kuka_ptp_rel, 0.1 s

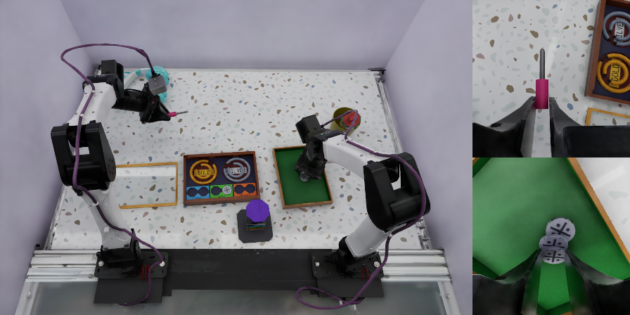R joints 19 94 53 -36 13 48, 282 -217 24, 27 -14 -95, -49 -87 -1, 29. L joints 7 114 93 -55 58 72, 429 227 145, 23 -83 -51, -96 -27 2, 14. Camera -170 24 964, 48 -1 -88, 0 -100 1

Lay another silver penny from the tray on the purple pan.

R: PTP_REL {A1 0.02, A2 -0.59, A3 0.74, A4 -1.23, A5 0.05, A6 0.01}
R: GRIP(0.0)
L: GRIP(0.0)
